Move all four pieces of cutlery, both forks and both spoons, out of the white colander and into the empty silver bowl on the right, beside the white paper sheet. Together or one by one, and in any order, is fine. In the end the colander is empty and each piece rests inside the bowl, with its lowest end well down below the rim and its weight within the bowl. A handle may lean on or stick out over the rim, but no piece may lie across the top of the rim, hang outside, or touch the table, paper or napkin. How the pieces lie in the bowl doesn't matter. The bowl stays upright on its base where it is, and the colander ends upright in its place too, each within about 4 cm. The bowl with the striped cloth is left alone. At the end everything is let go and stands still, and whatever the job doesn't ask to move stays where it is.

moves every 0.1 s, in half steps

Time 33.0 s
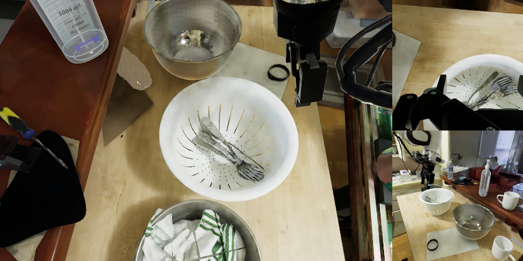C564 R542585312527596495498496400088e638487294

R492504499500512500500
R483508499502522499500
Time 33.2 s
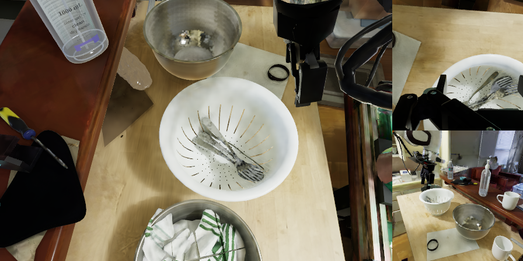C564 R542585312527596495497496400088e637487294

R467516499500544497492
R452522496500560497492
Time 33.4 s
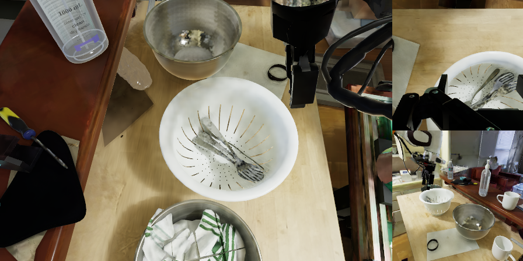C564 R541586311527596493487497401083e636486294

R438526497499576496488
R429530499500584494494
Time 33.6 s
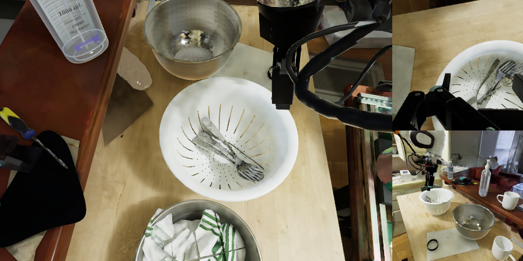C564 R537588311526596488469497405076e632486295

R425530498500590494490
R423530499500590494494
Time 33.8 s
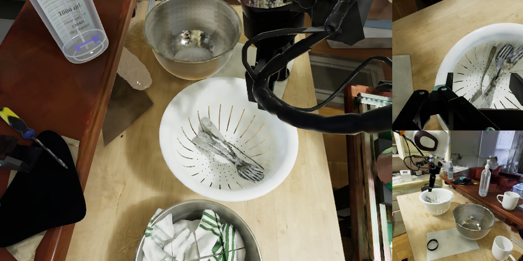C564 R532591311523596483448498414070e627486296

R429528497500584494492
R435524497500578494500
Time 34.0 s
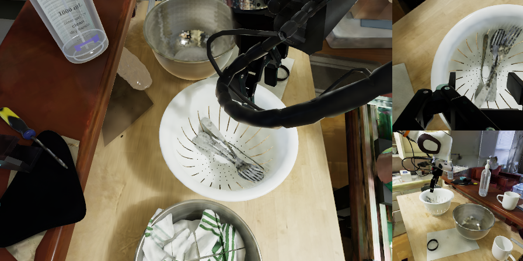C564 R527593311521596479432498427065e623487297

R448516497499562496495
R458510496500548497500
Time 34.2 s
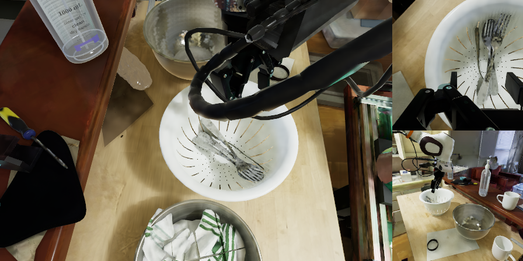C564 R524595311518595476422499438063e621487298

R472504498500530497500
R482500497499518498500
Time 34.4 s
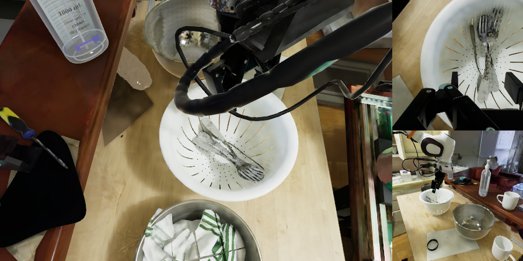C564 R522595311517595475418500443062e620487298

R487498497499512498500
R490496498498508501500
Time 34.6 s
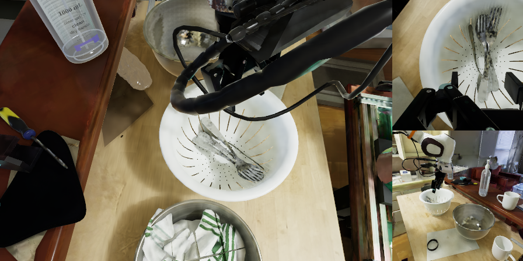C564 R522595311517595475417500444062e619487298

R490496498498506501500
R492496496
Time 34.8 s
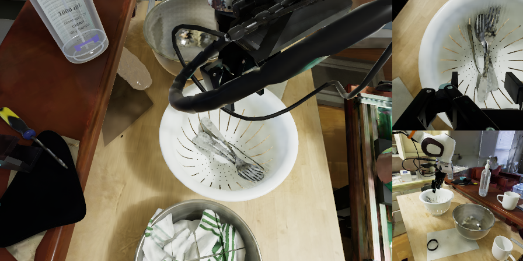C564 R522595311517595475416500445062e619487298

R493498498
R496498498
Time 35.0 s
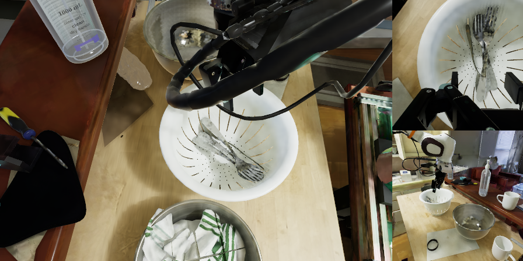C564 R521595311516595474416500446062e619487298

hold
hold
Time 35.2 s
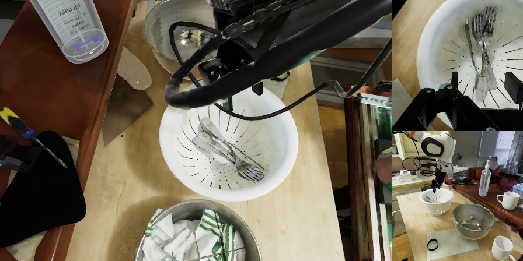C564 R521595311516595474416499446062e619487298

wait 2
R496524493500502500500
R491546484
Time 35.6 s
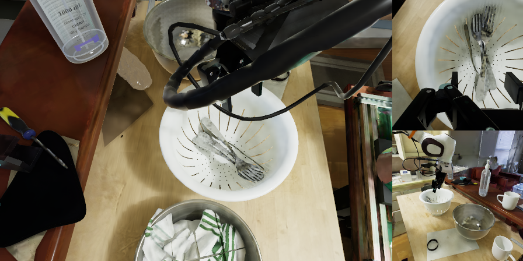C564 R520596311515595474415499447062e618487298

R486584468502504499488
R484614456500506497488
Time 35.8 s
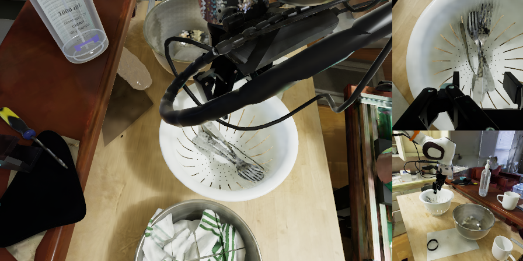C564 R519601309515595474415499448054e616488299

R488622458500506497487
R492620462
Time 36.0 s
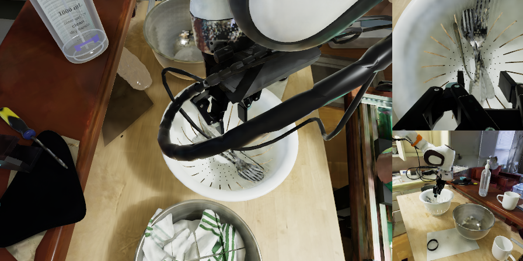C564 R517610305515595473414500450047e611489300

R498606476
R501592483
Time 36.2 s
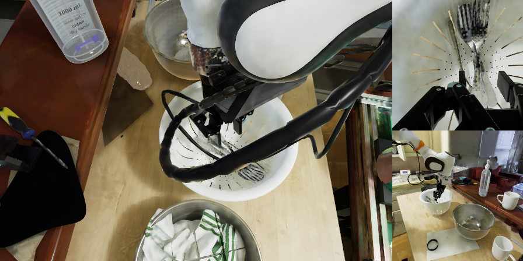C564 R516619304515595473413500450046e606491301

R504576489
R506562492
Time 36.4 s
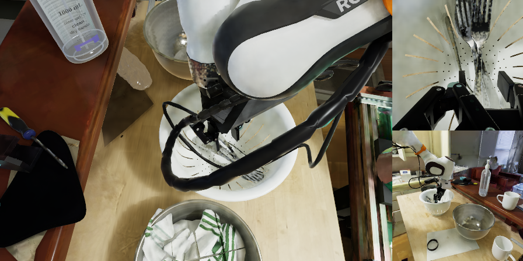C564 R516625303516595473413500451046e602492301

R506538495
R508520494
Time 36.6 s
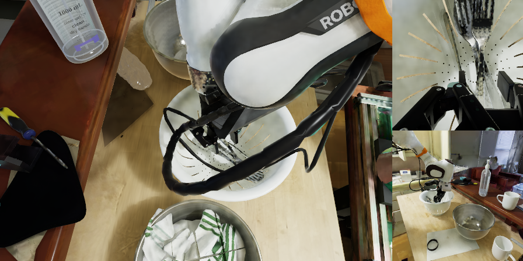C564 R516628303516595473413501452046e600493302

R508506494
R508500494
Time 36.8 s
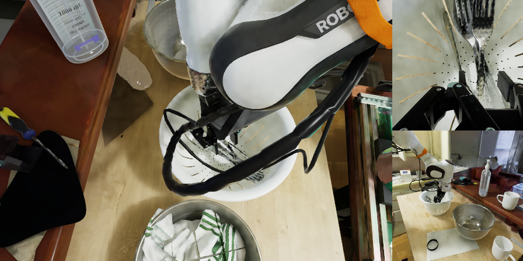C564 R516628303516595473412501452046e600493302

R508498494
R508498494
R509498495
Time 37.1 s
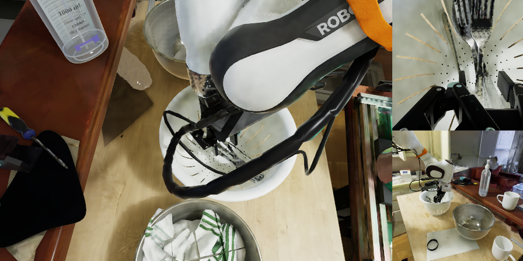C564 R516629303516595473413501451046e600493302

R510498499
R508496504
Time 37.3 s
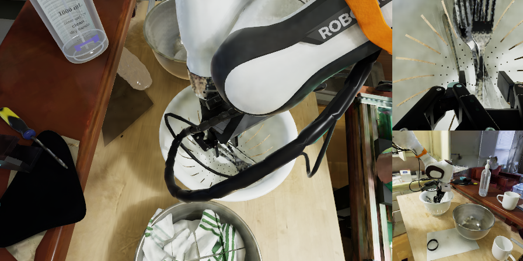C564 R516629302516595473413500450046e600493302

R507494505
R503494503
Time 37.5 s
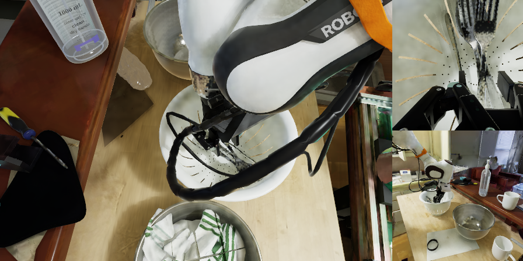C564 R517629303516595473413500450046e600493302

R503496500
hold
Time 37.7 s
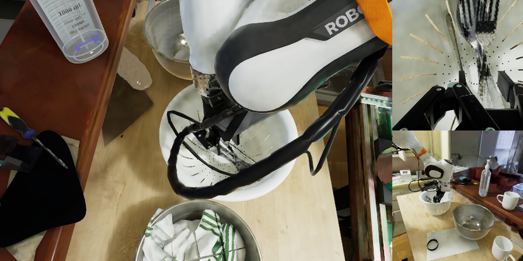C564 R517628303515595474413500450046e601492301

hold
hold
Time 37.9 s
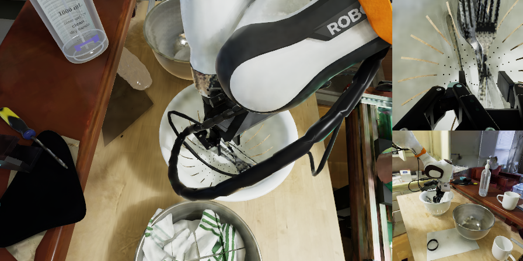C564 R517628303515595474414500450046e601492301

hold
hold
R497502500500502500460
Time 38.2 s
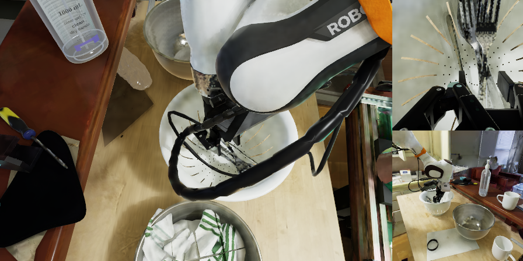C564 R517628303515595473414500450044e601492301

R497502500500502500460
R498502501500502500460
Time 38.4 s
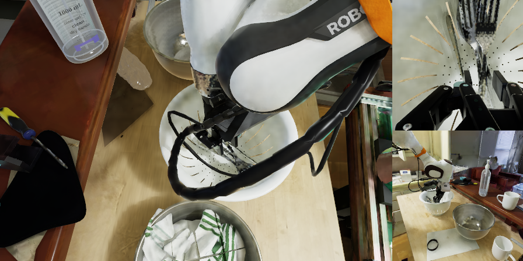C564 R517628303515595473413500450029e601492301

R498502501500502500467
R498502501500502500476
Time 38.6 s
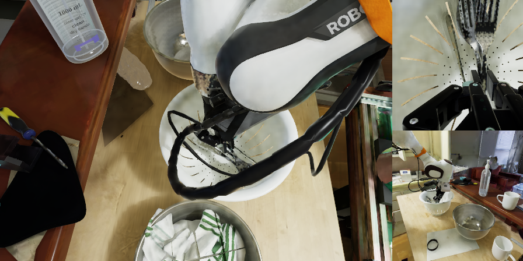C564 R517628303515595473413500450013e601492301

R498502501500500500485
R498502501500500500490
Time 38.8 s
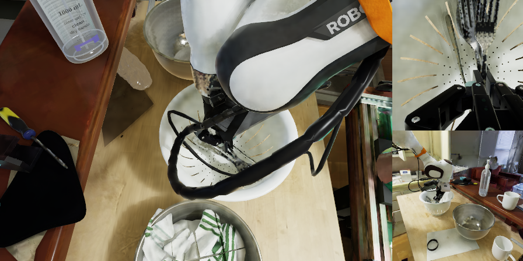C564 R517628303515595473413500450010e601492301

R498502501500500500490
R500502500500500500490
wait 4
R500486500
R500472500
R498448501
R500426500
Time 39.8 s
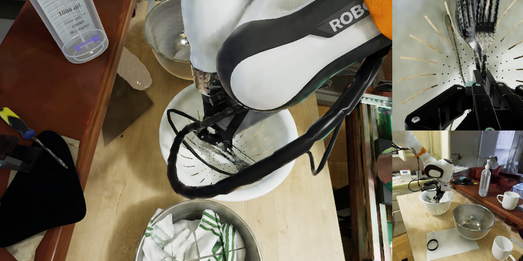C564 R516626303514595473413499450010e602492301

R503388500
R507362499
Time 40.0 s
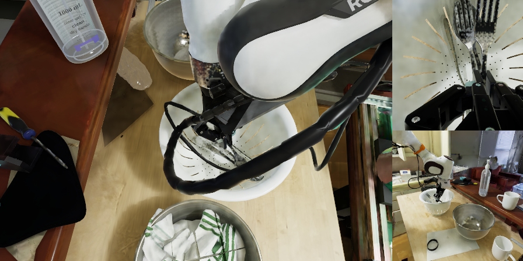C564 R516620302513595473413498450010e606491300

R506344513
R505338525
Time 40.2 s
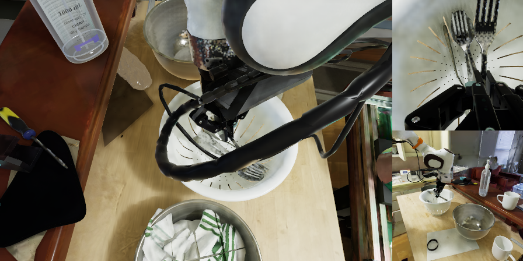C564 R515610302513595472413497450010e611489299

R494364570503502495490
R483394608505502493490
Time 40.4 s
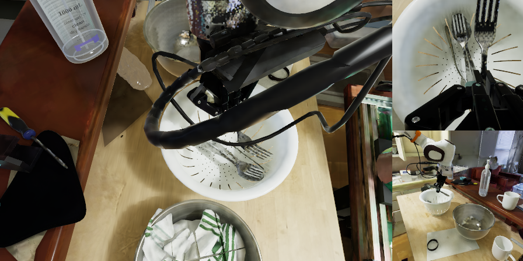C564 R514599306512595472413496451010e614488299

R472438644504502492490
R463470661501498492490
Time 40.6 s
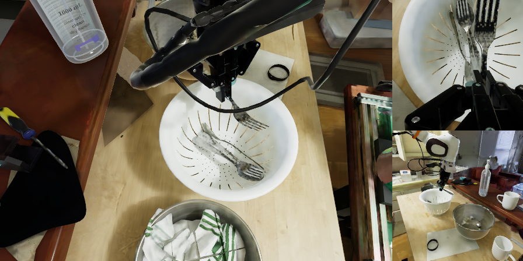C564 R512594317510596473412496452010e613489301

R454492669499496490490
R448504671499494490490
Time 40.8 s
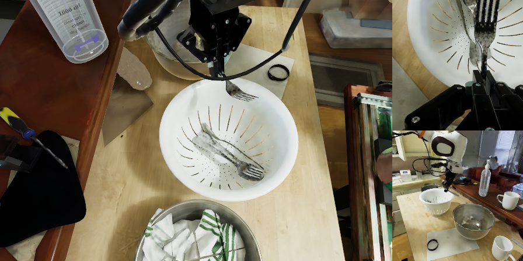C564 R509593329510596473412496453010e609490304

R444512670499494490490
R444516670499494490490
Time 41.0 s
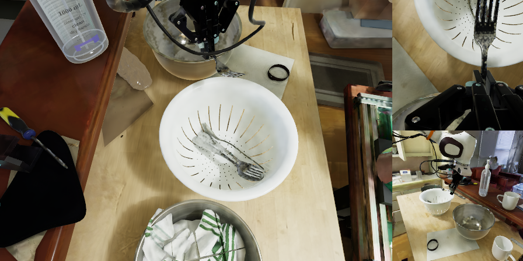C564 R505594341510596473412496453010e602493309

R443522668499494490491
R444528667499494490490
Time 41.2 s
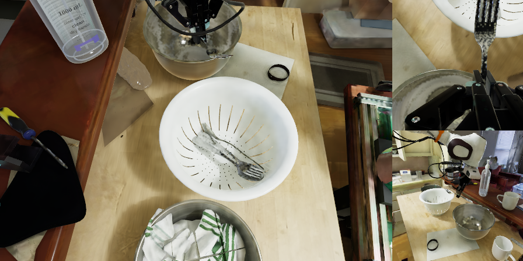C564 R501596353510596473412496453010e595497313

R450532655499494490491
R454532641499494490491
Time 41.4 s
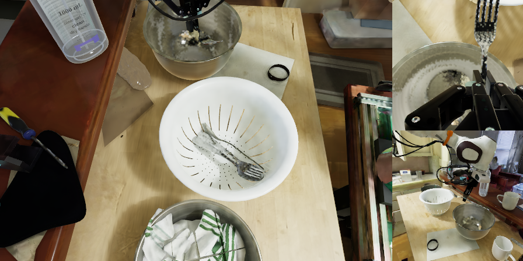C564 R498599364511596473412497453010e588503319

R462526610499494490491
R470518585499494493491
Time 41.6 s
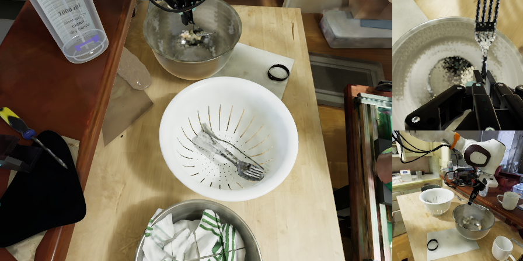C564 R495602372512596473412497452010e583508323

R481506552499494493491
R492496531499496493491
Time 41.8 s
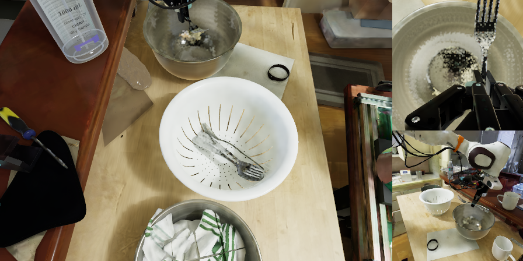C564 R493604376512596474412498452010e581512326

R500490516499496493491
R505488509499496493491
